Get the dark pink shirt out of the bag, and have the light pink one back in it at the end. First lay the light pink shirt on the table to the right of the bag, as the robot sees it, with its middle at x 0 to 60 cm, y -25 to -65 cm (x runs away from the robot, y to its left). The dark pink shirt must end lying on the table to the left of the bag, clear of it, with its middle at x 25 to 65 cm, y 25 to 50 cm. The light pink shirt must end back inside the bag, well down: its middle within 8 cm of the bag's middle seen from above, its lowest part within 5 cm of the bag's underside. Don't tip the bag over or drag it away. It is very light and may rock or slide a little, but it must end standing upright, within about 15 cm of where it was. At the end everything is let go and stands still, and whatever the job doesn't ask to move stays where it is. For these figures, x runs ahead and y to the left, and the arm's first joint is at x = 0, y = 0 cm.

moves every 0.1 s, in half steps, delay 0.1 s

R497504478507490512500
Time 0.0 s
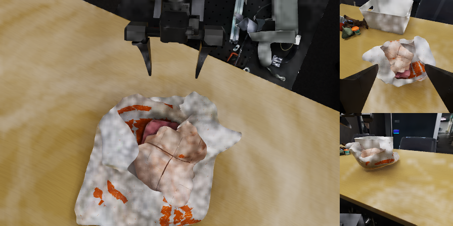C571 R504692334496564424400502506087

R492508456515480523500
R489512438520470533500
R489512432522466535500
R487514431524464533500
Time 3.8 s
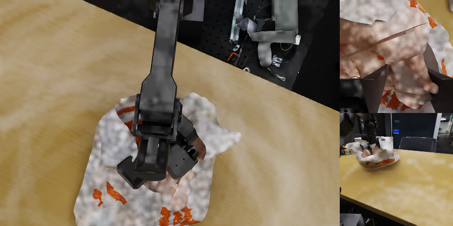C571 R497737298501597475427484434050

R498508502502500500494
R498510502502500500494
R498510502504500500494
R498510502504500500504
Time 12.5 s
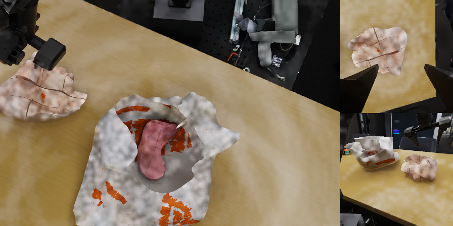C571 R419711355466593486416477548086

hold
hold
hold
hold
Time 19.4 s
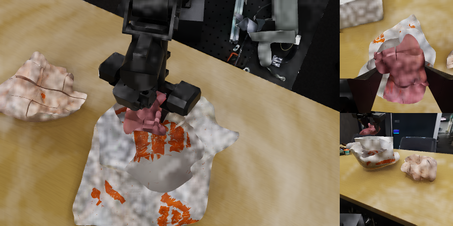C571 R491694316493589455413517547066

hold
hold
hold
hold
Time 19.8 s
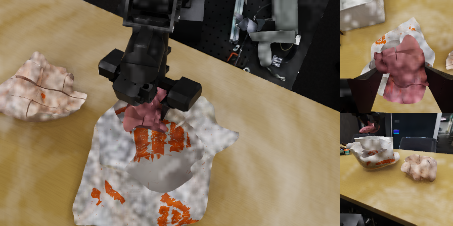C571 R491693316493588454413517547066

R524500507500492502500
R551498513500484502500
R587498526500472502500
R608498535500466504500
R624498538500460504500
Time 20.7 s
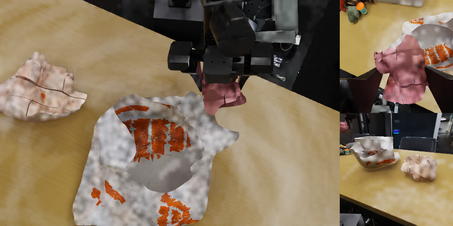C571 R530693328510588454401514506066

R630498540500456502500
R632496539498456502500
R632500541498456502500
R629518526498460504500
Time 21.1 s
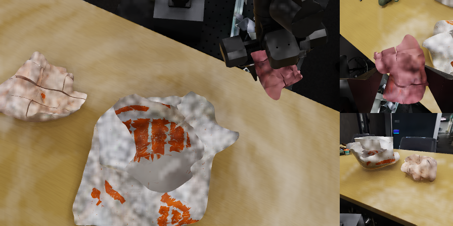C571 R557692336522588459404513475066

R627536512498462504500
R597572479500474504500
R570596454498484504500
R541612436498494504500
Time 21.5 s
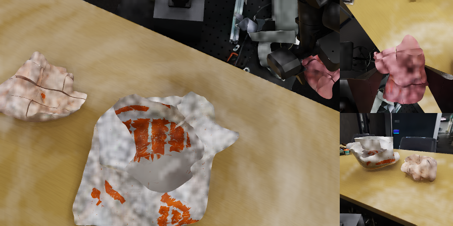C571 R579702336529589464412510454066

R531614432500498504500
R522612427
R524614429500502504500
R524614429
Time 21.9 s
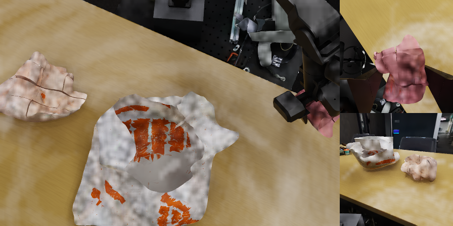C571 R585726323527589464412508453066

R524612429
R515598447500500502500
R508582466502500504500
R494556504513500511500
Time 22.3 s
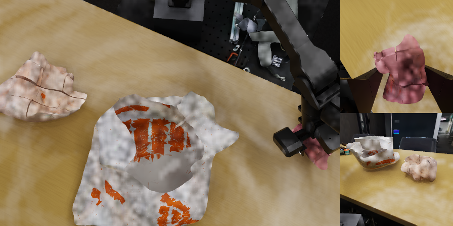C571 R589748311525590465411506454066

R482536531523500515500
R480522539531500520500
R478526539537500526500
R489516523523500517500
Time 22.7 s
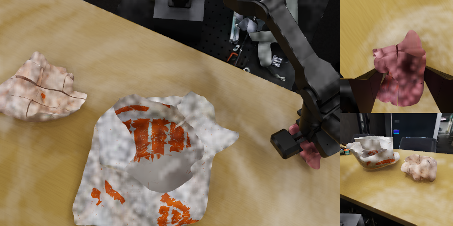C571 R587754315515597479411504454064

R495510512510500507505
R498506500
hold
R498504500500500500505
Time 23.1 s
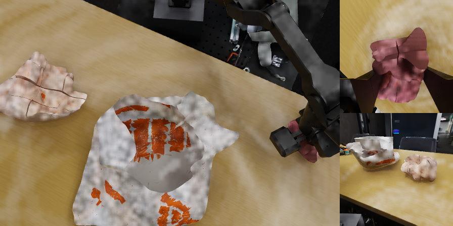C571 R585755318509599487411502454062

R500504502
R500504502
hold
hold
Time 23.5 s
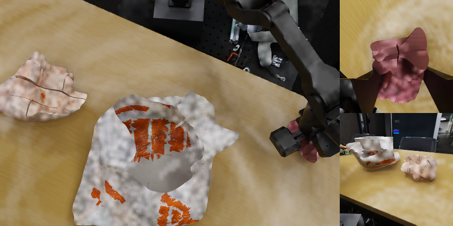C571 R585755318510599487411503454062

R498504500502500500525
R498504500502500500525
R500500500500500500515
R502496500
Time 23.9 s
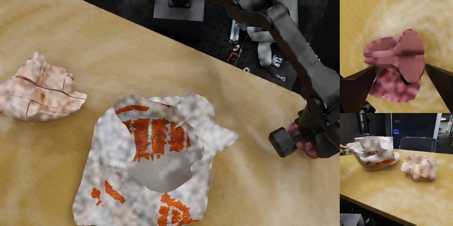C571 R585757318509599488411502455088

hold
hold
hold
hold
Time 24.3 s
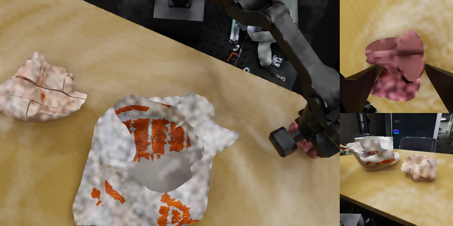C571 R585756318509599488411502455086

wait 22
R500474500496500498500
R500448498492500494500
R498408500488500491500
R494382500483500489500
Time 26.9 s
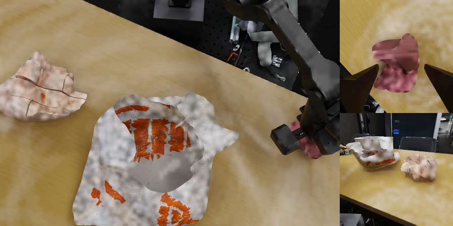C571 R585749318512598484411503454086

R470372506481500489500
R448372509482500491500
R431384515484502495500
R425386518484502495500
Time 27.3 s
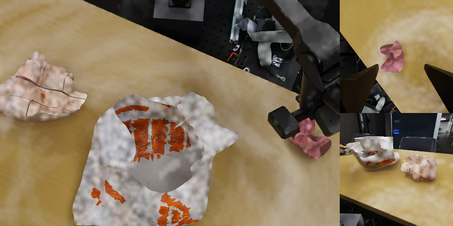C571 R578724319518594472411504454086

R409402521488508497500
R395414523490512499500
R379442528494520500500
R373462530498524500500
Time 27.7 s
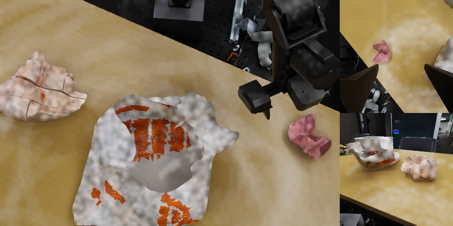C571 R559705323518591463408502460086

R367482531502530500500
R365494531502532502500
R363500533502532502500
R363500533504532504500
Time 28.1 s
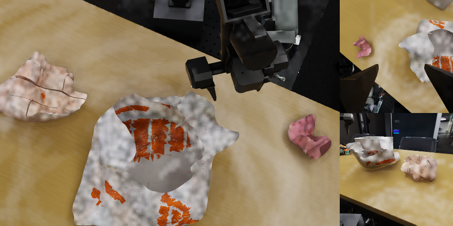C571 R532701329509591460402501480086

R365500533504532504500
R365498533504532504500
R365500533504532504500
R363500533504534504500
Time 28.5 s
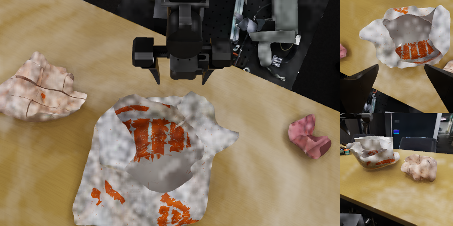C571 R504700335498592462400499503086

R365500533504534504500
R365500533504532504500
R363498533504532504500
R363500533506534502500
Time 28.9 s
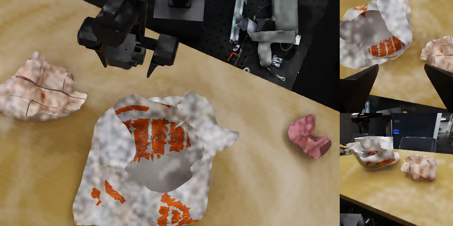C571 R477700342487593466404496526086

R365504531506532502500
R365506531506530502500
R367522533508526504500
R371534532510520503500
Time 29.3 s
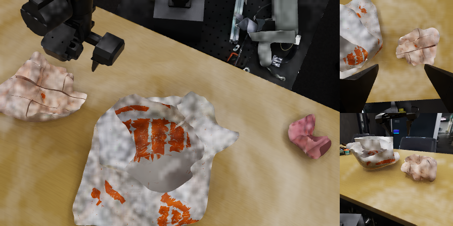C571 R449702348479594474412493546086

R379554530514512505500
R385564526518508507500
R411560520516504505500
R431548515512502503500
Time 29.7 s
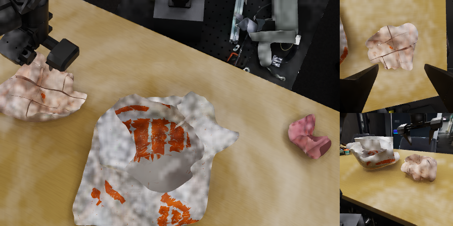C571 R426713354474596487416485553086

R464524508
R488506501
hold
hold
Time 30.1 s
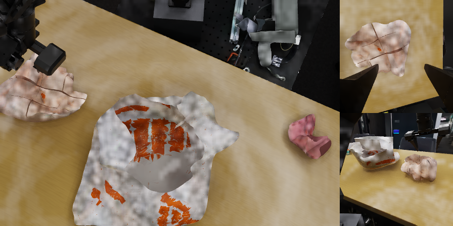C571 R419718355474596490417482552086

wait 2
R496518498
R494538494502500498500
R490556493
R490562491502500496500
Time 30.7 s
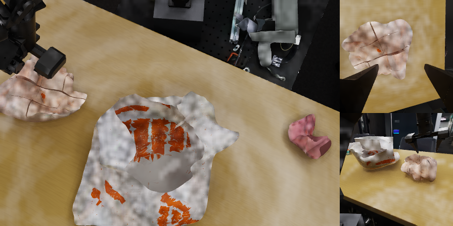C571 R418722355474596491416482552086

R490564491
R488562493502502496500
R490552493
R492542494502500498500
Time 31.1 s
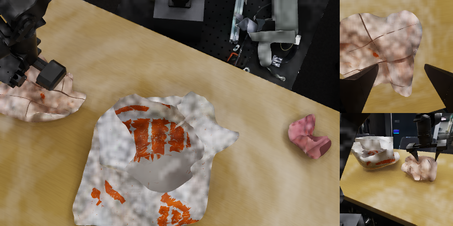C571 R416735353476597492416484552086

R498522496502500498494
R500510500502500498494
R502508502502500498488
R500506502502500500488
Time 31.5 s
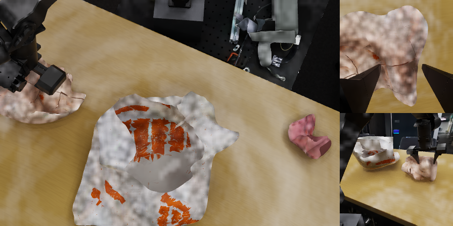C571 R416738352477597492416484552075

R500506500500500500488
R500504500500500500488
R500504502500500498488
R502504502502500498488
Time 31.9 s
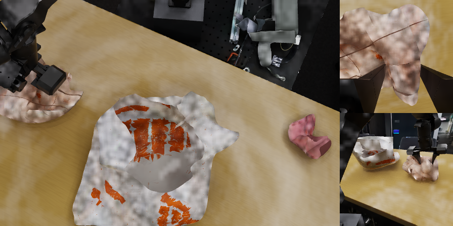C571 R416738352477597492416484552056

R500502500500500500488
R500502500500500500488
R500502500500500500488
R500500500500500500488
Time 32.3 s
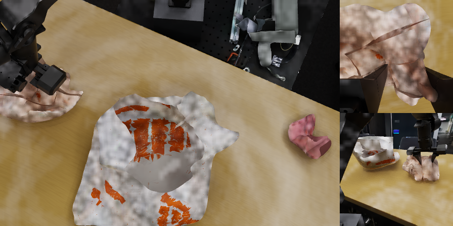C571 R416739353477597492416484552050

R500500500500500500494
R500500500500500500494
R500500500500500500494
R500500500500500500504
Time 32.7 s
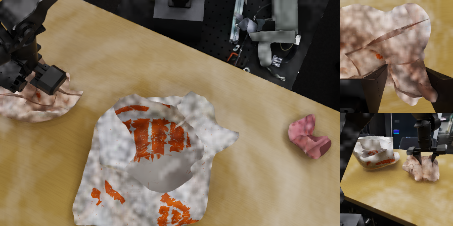C571 R416739353477597492416484552049

hold
hold
hold
R504476500
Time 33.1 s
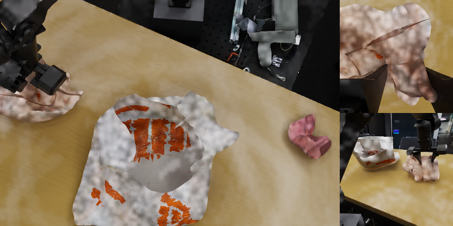C571 R416739353477597492416484552049

R506452502498500502500
R510420503496500504500
R512398505494500506500
R512396503494500506500
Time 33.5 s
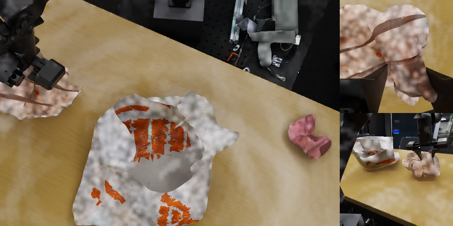C571 R417729353476597492416484552049

R514404503496500504500
R508444504
R504480504
hold
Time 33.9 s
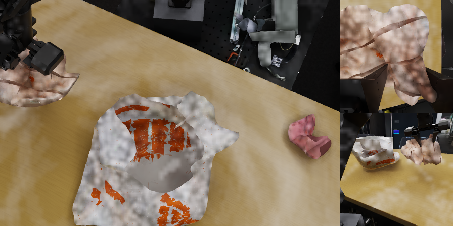C571 R419714354474596490417483553049

hold
R500496500
R500496500
R500496500
hold
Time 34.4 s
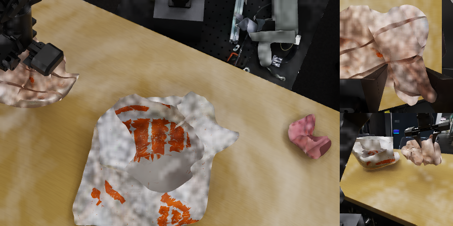C571 R419714354474596490417483553049

hold
hold
R508476494494498506500
R515454487489498513500
R529422479479498521500
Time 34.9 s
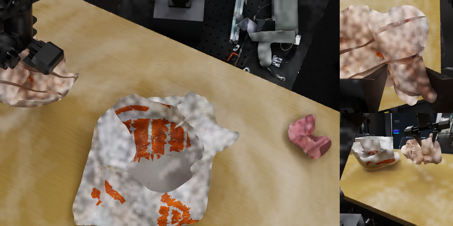C571 R420711353472595487417482553049

R537400474473498525500
R548390466471492525500
R558390459471484525500
R577412448477470523500
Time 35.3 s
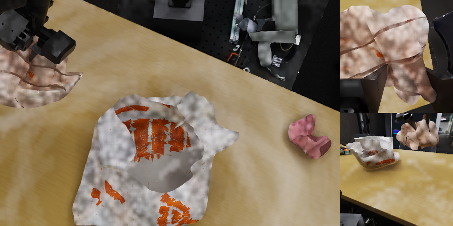C571 R428691347457585470418478553049

R589432439485458521500
R593460437495450518500
R593476439501448516500
R589490441505448516500
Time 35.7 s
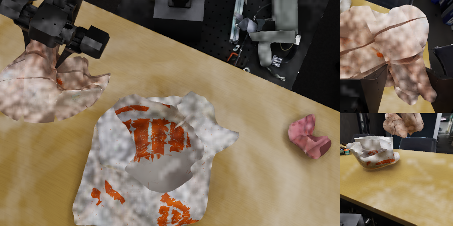C571 R446678335458575449410470530049

R589498443507448516500
R589502443507448516500
R587502444507448516500
R587500444505448516500
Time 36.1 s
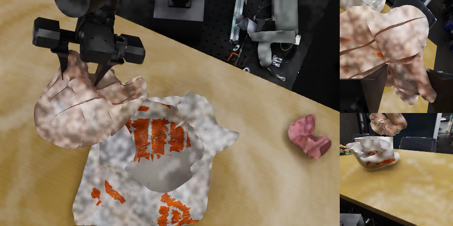C571 R464678324470573439409459495049

R587500444503448518500
R587514446507450516500
R585530446513450513500
R560564461524466505500
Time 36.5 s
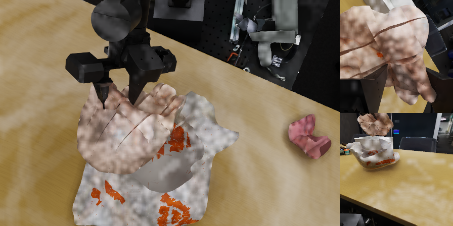C571 R481679312485574434422451463049

R537594476532480498500
R517610489538492494500
R510612494540496492500
R506602494536500492500
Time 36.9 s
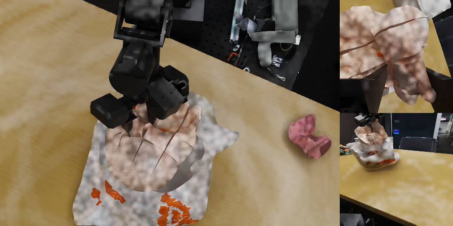C571 R488698308495587450427463442049

R506592494530500494500
R505582490524500497500
R507582490522498495500
R507572490514500497500
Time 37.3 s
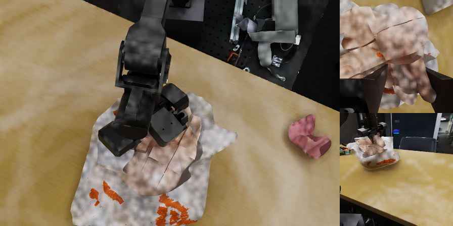C571 R490716307498595469426478436049

R507562490508500498500
R509558488
R511554485
R511552487
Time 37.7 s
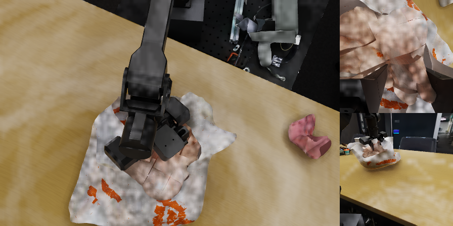C571 R491728304500596474426482435049

R511546487
R504526494
R502510498
hold
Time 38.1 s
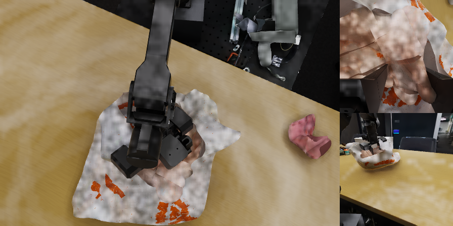C571 R493736302500596474426482435049

hold
hold
R498500500500500500537
R500500500500500500537
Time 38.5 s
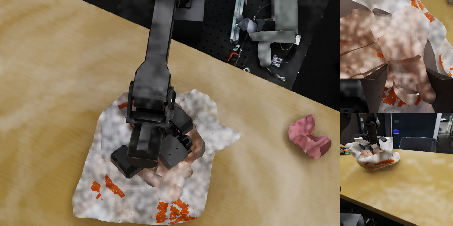C571 R493736303500596474426482435055

R500500500500500500526
hold
hold
hold
